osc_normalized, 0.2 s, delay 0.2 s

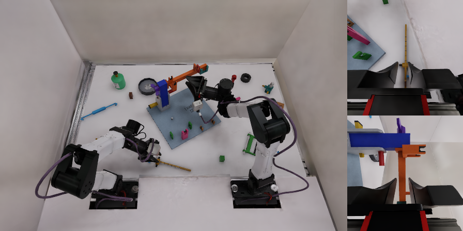R 450 -23 197, 30 95 0, 0 0 100, 35. L 133 119 46, -23 -83 -51, -96 27 -1, 32. Camera -169 41 950, 50 1 -87, -1 -100 -1

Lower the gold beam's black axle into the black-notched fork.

[0.000, 0.000, 0.000, 0.000, 0.000, 0.000, 0.26, 0.000, 0.000, 0.000, 0.000, 0.000, 0.000, 0.32]
